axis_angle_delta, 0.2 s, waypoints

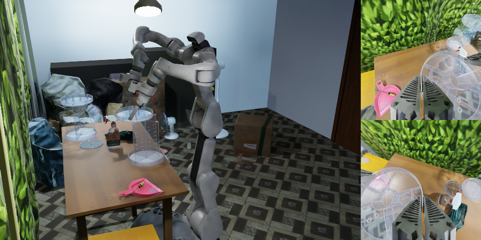R 291 -131 334, 39 12 -91, 29 -96 0, 5. L 313 77 335, 43 -30 -85, -45 -89 8, 6. Base. Camera 770 1783 957, -39 -86 -34, -91 41 0

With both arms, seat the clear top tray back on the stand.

right position: -2.7 0.1 -0.6; rotation: 0.23 0.96 -0.13 1.1; gripper: 0.0
left position: -2.6 0.1 -0.7; rotation: -0.11 0.92 -0.36 1.2; gripper: 0.0
base: 0.0 0.0 0.0
